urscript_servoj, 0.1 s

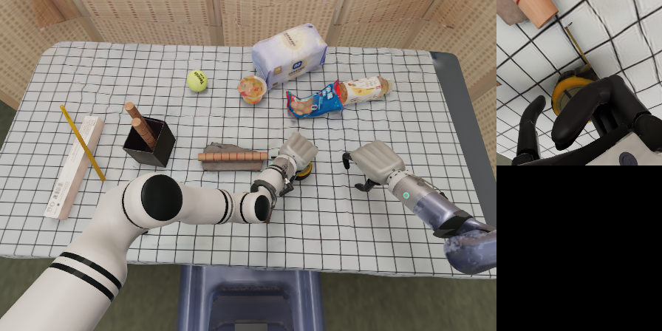R joints 53 -68 -20 -100 -57 61 -6, 369 -262 86, -10 26 -96, 93 37 0, 44, tips -8 87 125, -20 125 145, -22 77 84, -37 81 73, -51 82 59. L joints -95 -119 -11 -51 9 37 54, 413 -136 26, -15 -21 -97, 82 -57 0, 95, tips 0 66 142, 12 153 148, 16 79 82, 31 83 70, 47 86 60. Camera 142 7 739, 36 1 -93, 1 -100 -1
servoj([0.9306, -1.1955, -0.3463, -1.7369, -1.0021, 1.0616, -0.0980]) # right
rq_move(144) # right
set_thumb([-0.008, 0.087, 0.125]) # right
set_index([-0.020, 0.125, 0.145]) # right
set_middle([-0.022, 0.077, 0.084]) # right
set_ring([-0.037, 0.081, 0.073]) # right
set_little([-0.051, 0.082, 0.059]) # right
servoj([-1.6615, -2.0785, -0.2002, -0.8926, 0.1623, 0.6407, 0.9453]) # left
rq_move(16) # left
set_thumb([0.000, 0.066, 0.142]) # left
set_index([0.012, 0.153, 0.148]) # left
set_middle([0.016, 0.079, 0.082]) # left
set_ring([0.031, 0.083, 0.070]) # left
set_little([0.047, 0.086, 0.060]) # left

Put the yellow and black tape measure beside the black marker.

rq_move(129) # right
servoj([-1.6598, -2.0802, -0.2001, -0.8904, 0.1669, 0.6376, 0.9437]) # left
rq_move(12) # left
